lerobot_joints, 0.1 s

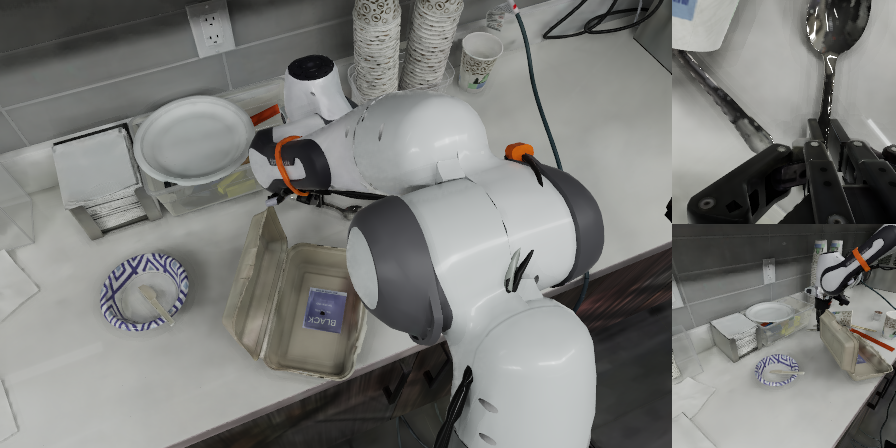R joints -28 30 12 -106 -9 137 -45, 611 -194 16, 0 0 -100, -54 84 0, 11. Camera 99 131 907, 42 -31 -85, -58 -81 0
{"j1.pos": -28.5, "j2.pos": 30.0, "j3.pos": 11.8, "j4.pos": -106.5, "j5.pos": -8.8, "j6.pos": 136.6, "j7.pos": -45.3, "grip.pos": 13}

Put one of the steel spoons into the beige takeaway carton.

{"j1.pos": -29.3, "j2.pos": 23.8, "j3.pos": 13.0, "j4.pos": -108.7, "j5.pos": -6.8, "j6.pos": 132.5, "j7.pos": -45.9, "grip.pos": 0}
